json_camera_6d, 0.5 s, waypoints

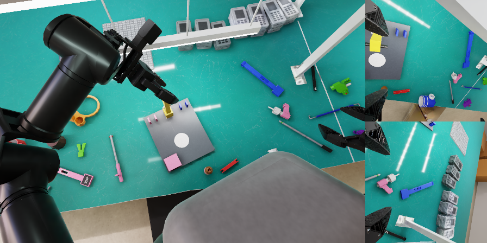R 470 -20 672, -44 -49 75, 83 -55 13, 92. L -32 -90 675, 63 30 72, 45 62 -65, 92. Camera 861, 0 -27 -96
{"right": {"position": [0.470, -0.020, 0.672], "rotation": [-0.351, -0.678, -0.647, 0.826, -0.549, 0.128], "gripper": 0.092}, "left": {"position": [-0.032, -0.090, 0.675], "rotation": [0.637, -0.730, -0.250, 0.451, 0.615, -0.647], "gripper": 0.092}}

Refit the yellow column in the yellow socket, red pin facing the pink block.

{"right": {"position": [0.470, -0.020, 0.672], "rotation": [-0.351, -0.678, -0.647, 0.826, -0.549, 0.128], "gripper": 0.092}, "left": {"position": [-0.027, -0.082, 0.698], "rotation": [0.867, -0.497, -0.028, 0.446, 0.802, -0.397], "gripper": 0.092}}
